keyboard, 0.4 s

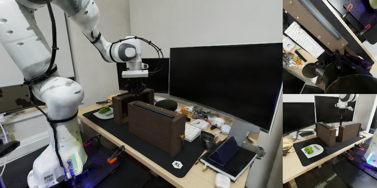R -40 274 812, 0 100 0, -100 0 2, 1. Camera 488, -1 29 96, 100 3 0

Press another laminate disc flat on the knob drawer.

> f14 w1 k1 x1
